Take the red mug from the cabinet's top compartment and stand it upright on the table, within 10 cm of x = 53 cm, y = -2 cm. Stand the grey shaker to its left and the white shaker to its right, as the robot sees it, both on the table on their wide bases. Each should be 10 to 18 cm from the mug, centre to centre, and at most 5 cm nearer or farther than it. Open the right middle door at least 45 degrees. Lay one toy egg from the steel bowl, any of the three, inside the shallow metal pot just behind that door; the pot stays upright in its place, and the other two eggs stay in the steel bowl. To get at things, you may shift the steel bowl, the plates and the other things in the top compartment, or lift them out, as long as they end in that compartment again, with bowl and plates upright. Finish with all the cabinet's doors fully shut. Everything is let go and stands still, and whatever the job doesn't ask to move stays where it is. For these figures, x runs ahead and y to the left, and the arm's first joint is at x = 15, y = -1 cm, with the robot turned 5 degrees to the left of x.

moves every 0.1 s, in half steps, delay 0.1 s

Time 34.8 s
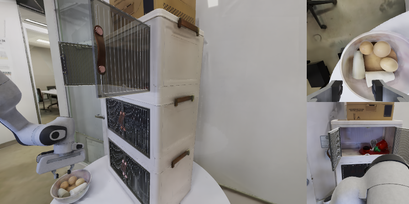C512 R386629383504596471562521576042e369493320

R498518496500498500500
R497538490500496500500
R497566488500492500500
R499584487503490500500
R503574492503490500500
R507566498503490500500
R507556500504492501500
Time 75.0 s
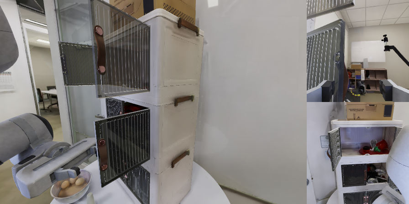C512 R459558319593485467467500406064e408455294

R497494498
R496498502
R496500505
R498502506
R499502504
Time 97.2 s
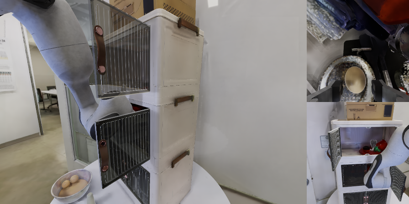C512 R486582388535584541593463497041e428463309

R479474492516516499500
R471468489518520499500
R463466483518518499500
R457466478517516500500
R454470471513506499500
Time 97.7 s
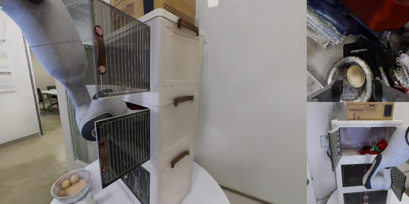C512 R483577386540580544591462487041e426461306

R453474466507498498500
R454478461502492497500
R455480460498486496500
R448478456494478495500
R442476454492472494500
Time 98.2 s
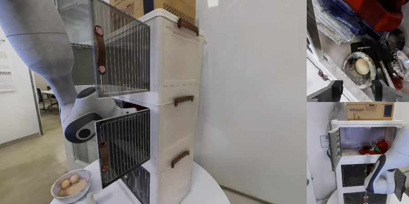C512 R476574379540579547591460489041e423457299

R420470461499472502500
R399464465506474509500
R388462487516482522500
R383462503525494533500
R385462517528506546500
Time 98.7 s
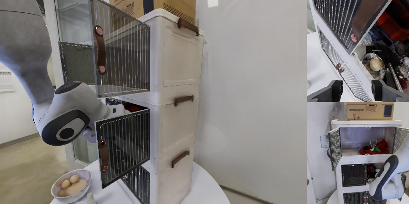C512 R461569374530579554592462503041e421452287

R391462524528514553500
R398456527519526559500
R401452526511536563500
R416448520494544562512
R429444512481548563512
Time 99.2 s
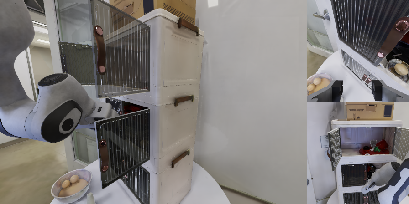C512 R441562378512578562599494488043e421450276

R459440505467550558514
R478438499458552554508
R496440489453554547514
R513444479449558539509
R531452461454568526515
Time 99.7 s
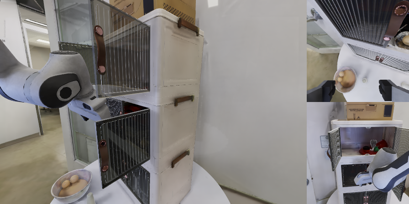C512 R433553376498592540588520458065e420450258

R540456445458576514510
R549462427467582498506
R554464410473586485500
R556466404483582475500
R555470399488578469500
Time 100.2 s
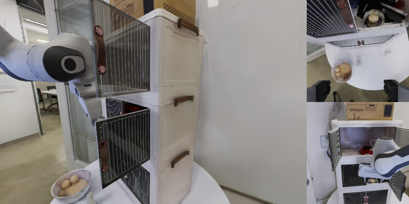C512 R438546364503599517559512420077e414451248

R549478407494566468500
R543482415497558468500
R541484424499552467500
R541484428501548466500
R544482423500550463500e439538445
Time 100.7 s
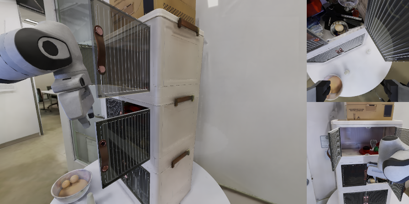C512 R445543349523597508528501404077e402456236

R546482417502552460500e433544443
R544480420502550460500
R540480425504546461500
R547480433505540464500
R557482440505536466500
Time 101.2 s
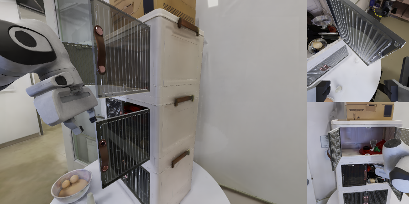C512 R450542336541591498502497400077e391462229

R566484454505528474500
R571486468504520481500
R571488481503514485500
R570488492504510491500
R556492499503506492500
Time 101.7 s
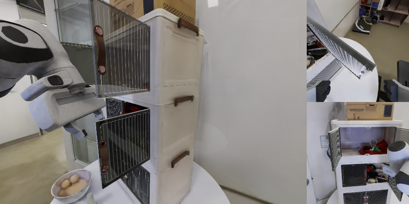C512 R459540328551586493489498401077e384466227

R538494503504504495500
R524498508
R520498510
R518498509
R518498509
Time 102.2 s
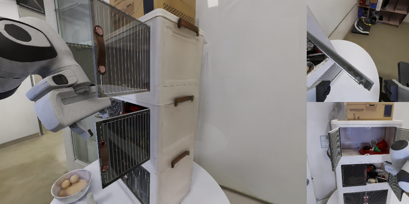C512 R463540328551585493487500401077e383466229

R517500507
R512502507
R507500508
R502498507
R500494507
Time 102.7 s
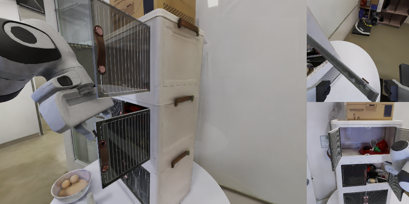C512 R465540328552585493488500401077e384464230

R499494504
R499494502
hold
hold
hold
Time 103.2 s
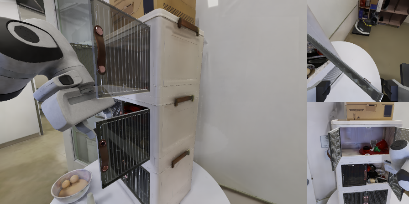C512 R466540329552585494487501401077e385464231

hold
hold
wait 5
R484500511498496499500
R473498523500494497500
R462500539500490497500
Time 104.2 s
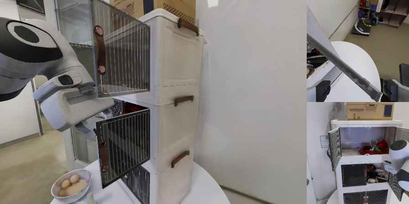C512 R465540329553585493487500401077e385464231

R451500553501486498500
R445502571500478500500
R444506586500470500500
R451508586502470501500
R457512592502468501500
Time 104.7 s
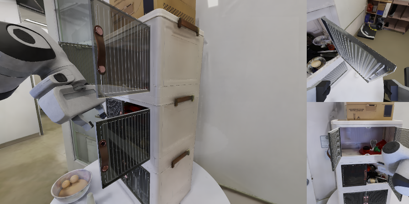C512 R457538338558582499499500400077e386462232

R463512597500464500500
R468512593500466500500
R472510599500462500500
R476510604500460500500
R481508590500464500500
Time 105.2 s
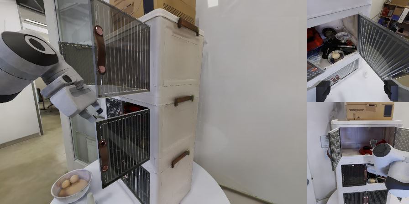C512 R451538353559580512519500402077e391457240

R488508593498460499500
R496508599500456497500
R503506580500464497500
R515508583500460497500
R524506589500456497500
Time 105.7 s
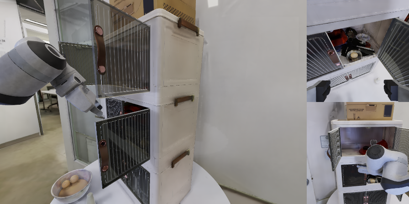C512 R447539368558577526540501409077e396453250

R522504571498464499500
R533506574498464499500
R537506575500462497500
R535504568501464498500
R537506562501468498500
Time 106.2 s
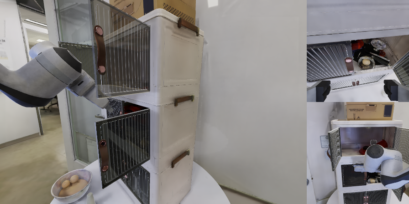C512 R451539380554575539559500419077e401451261

R534504555500472500500
R528502546500476500500
R525502536500480500500
R523502529500484500500
R522500524500488500500
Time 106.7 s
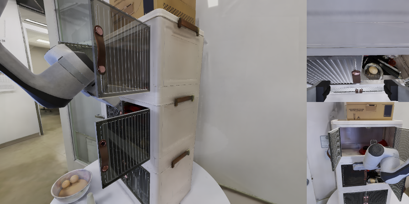C512 R455539388549574546568499427077e407450268

R521500523500490500500
R521500523502492501500
R521500523500492503500
R523502522500492503500
R523502522500492503500
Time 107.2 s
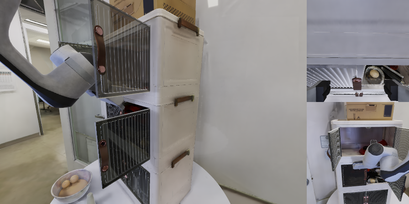C512 R458539391549574547570499428077e410450271

R519502519499492502500
R517502515499492502500
R512502511500492500500
R511500508500494500500
R511500506502494501500
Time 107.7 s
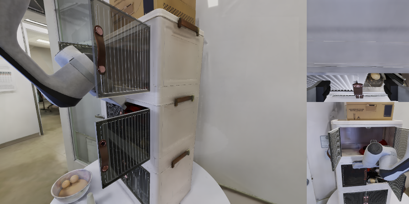C512 R459540392548574547570499429077e412450273

R510500507
R508502506
R508502506
R506502505
R506502505
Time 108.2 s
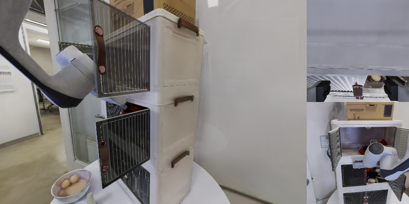C512 R459539393547574548572500430077e412450273

R506502505
R492502491
R476502475
R463502438502512501500
R453500398502524501500
R456492351501548498500
R463480314500570493500
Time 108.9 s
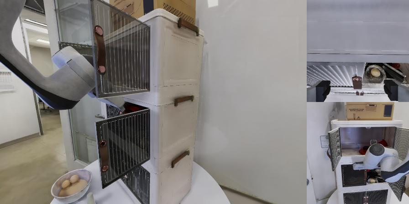C512 R457541388547575546569501428077e409450269

R470470291493582490500
R471464283486584489500
R483470294482578494500
R494480309484572498500
R505494342488560503500
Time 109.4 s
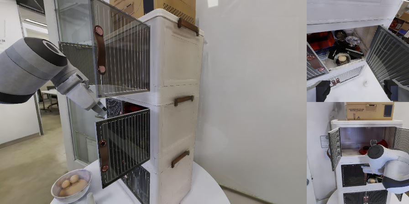C512 R454537357565575510530487405077e392455247

R509504367491552506500
R507510393494542508500
R503510408494536508500
R504510414495534506500
R505510412495534506500
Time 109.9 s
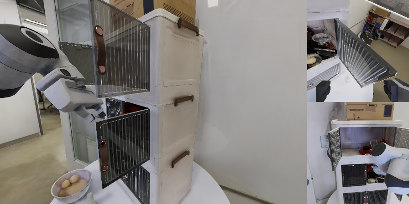C512 R458536338564575486503478402077e388459238

R518510421494522501500
R531510431495510494500
R534510451497496490500
R535508466497484488500
R531508481499476487500
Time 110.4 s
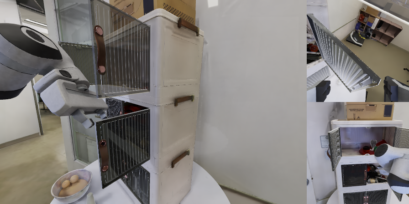C512 R463537330564573477495473404077e386460237

R528508486499474487500
R527506487498474489500e489518472
R527506487498474489500e489516472
R518504486500482493500
R509504482501490496500
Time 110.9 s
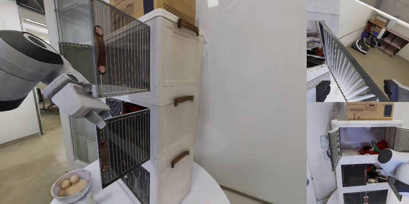C512 R468538332573567486508471405077e386460237

R501504478
R498502479
R498502479
R498502479
R500500480
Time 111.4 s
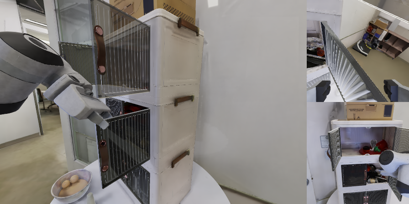C512 R469538332574566488510471405077e386460237

R499498484
R500496490
R498498496
hold
R498502503
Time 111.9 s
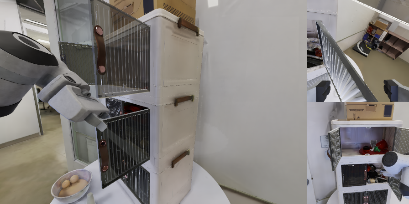C512 R469538329575565489511472405077e384463234

R498504506
R498504506
R498504506
R498504506
R498504506
R498504506
R498504506
R498502506
R498502506
R498500506
R499498504
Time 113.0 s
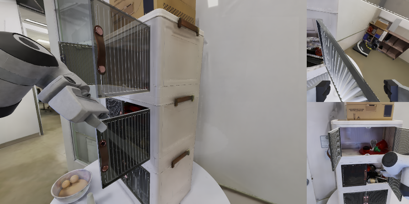C512 R469539329575566489511471405077e384462234

hold
hold
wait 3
R491500508502500501500
R481502519502498501500
R474502528503496502500
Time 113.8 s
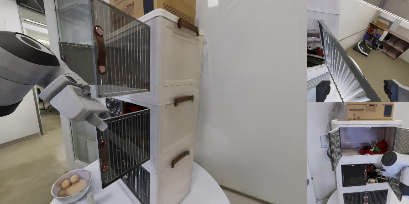C512 R469538330574566489512472405077e385462234

R469504535503494500500
R468506541504492501500
R464506545504490501500
R460506555508488503500
R455506561509484502500
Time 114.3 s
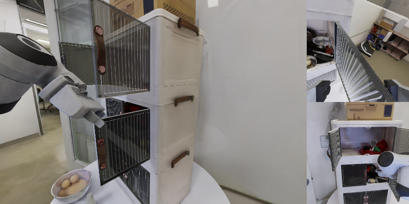C512 R464538336574567495517473405077e387460235

R451506573510480503500
R448508581512478504500e528478533
R461508563509484504500e526480529
R463508570509482504500
R466506577509478502500
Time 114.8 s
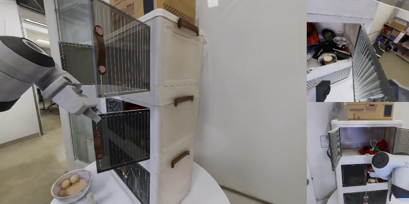C512 R455539348572569508529480407077e391458239

R471504573509478502500
R474504583509476502500
R478504591509474504500
R484502590509474504500
R496504596511472506500
